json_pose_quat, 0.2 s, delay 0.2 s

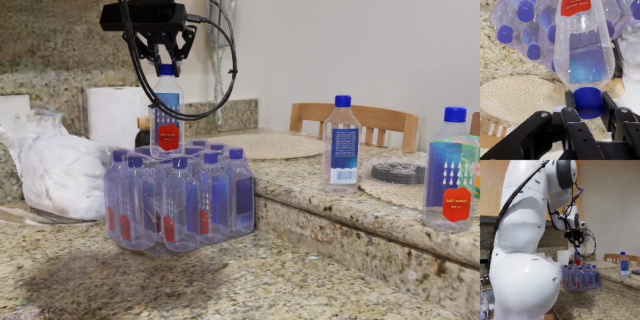R 615 388 343, 49 30 -82, -53 85 0, 29. Camera -44 -345 370, 75 63 -21, 64 -77 0
{"arm": {"position": [0.615, 0.388, 0.343], "rotation": [0.293, -0.263, 0.916, 0.082], "gripper": 0.029}}

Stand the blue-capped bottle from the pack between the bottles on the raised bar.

{"arm": {"position": [0.615, 0.368, 0.373], "rotation": [0.291, -0.263, 0.916, 0.082], "gripper": 0.000}}
